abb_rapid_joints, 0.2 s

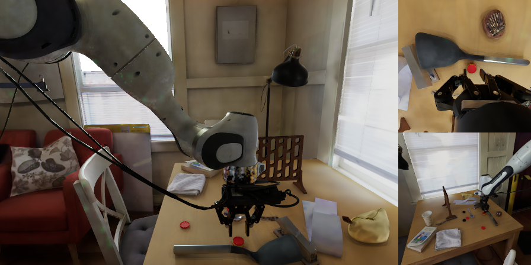R joints -26 41 5 -98 -6 139 -61, 626 -236 47, 0 0 -100, -71 71 0, 45. Camera 187 -515 458, 70 68 -22, 69 -72 -3
MoveAbsJ [-25.6,41.4,5.4,-98.2,-5.8,139.5,-61.2], vmax, fine, tool0;
g_MoveTo 44.6;

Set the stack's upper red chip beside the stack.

MoveAbsJ [-25.6,41.9,5.3,-98.0,-5.9,139.8,-61.2], vmax, fine, tool0;
g_MoveTo 44.1;
